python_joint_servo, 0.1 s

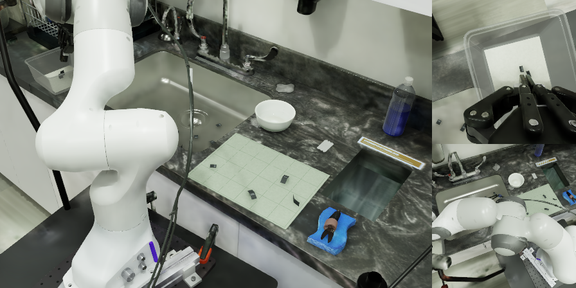R joints 42 48 16 -70 7 116 75, 393 640 85, -27 18 -95, 43 90 4, 6. Camera -439 -544 830, 64 44 -63, 57 -82 1
arm.servo_j([0.731, 0.833, 0.287, -1.230, 0.125, 2.022, 1.305])
arm.gripper.move(0.006)

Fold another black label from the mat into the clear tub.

arm.servo_j([0.779, 0.949, 0.261, -1.125, 0.092, 2.030, 1.355])
arm.gripper.move(0.000)
